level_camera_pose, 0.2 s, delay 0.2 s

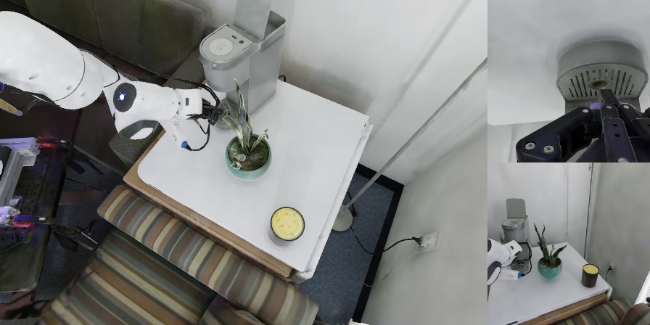R -84 716 554, 56 71 42, -60 0 80, 0. Camera 778, 0 89 45, 100 0 0
R479679388556571542440500580000

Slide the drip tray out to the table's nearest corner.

R481680390557571542440500580000
